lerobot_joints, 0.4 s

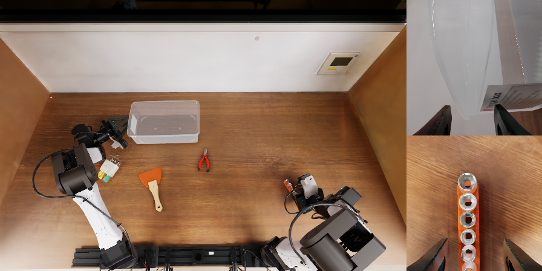R joints -55 91 36 -27 -34 -75, 223 -398 24, 54 22 -82, 38 -92 1, 45. L joints 25 143 81 60 78 92, 526 323 91, 61 -79 -1, -3 -1 -100, 35. Camera 26 -8 896, 47 -1 -88, -1 -100 1
{"right_j1.pos": -54.7, "right_j2.pos": 90.5, "right_j3.pos": 36.4, "right_j4.pos": -26.9, "right_j5.pos": -34.3, "right_j6.pos": -75.1, "right_grip.pos": 47, "left_j1.pos": 25.1, "left_j2.pos": 142.5, "left_j3.pos": 80.8, "left_j4.pos": 59.7, "left_j5.pos": 78.5, "left_j6.pos": 92.1, "left_grip.pos": 38}

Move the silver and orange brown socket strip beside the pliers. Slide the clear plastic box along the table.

{"right_j1.pos": -53.7, "right_j2.pos": 91.7, "right_j3.pos": 36.0, "right_j4.pos": -26.7, "right_j5.pos": -33.7, "right_j6.pos": -74.7, "right_grip.pos": 46, "left_j1.pos": 25.0, "left_j2.pos": 141.9, "left_j3.pos": 80.4, "left_j4.pos": 60.5, "left_j5.pos": 77.9, "left_j6.pos": 91.7, "left_grip.pos": 36}
